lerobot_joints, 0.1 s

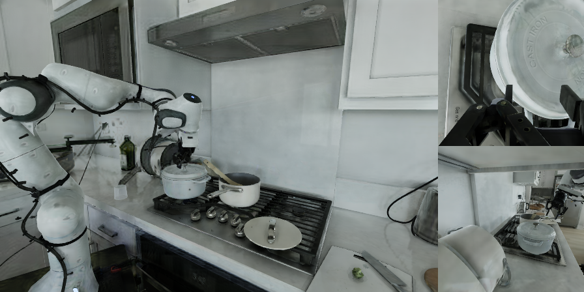R joints -3 -23 0 -131 32 109 47, 455 100 232, 9 53 -85, 86 39 33, 55. Camera 69 -796 477, 54 83 -17, 84 -55 0
{"j1.pos": -2.9, "j2.pos": -22.9, "j3.pos": 0.3, "j4.pos": -130.6, "j5.pos": 32.5, "j6.pos": 109.5, "j7.pos": 47.2, "grip.pos": 63}

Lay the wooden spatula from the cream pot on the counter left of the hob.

{"j1.pos": -4.0, "j2.pos": -14.4, "j3.pos": -1.7, "j4.pos": -121.5, "j5.pos": 31.2, "j6.pos": 108.4, "j7.pos": 44.0, "grip.pos": 63}
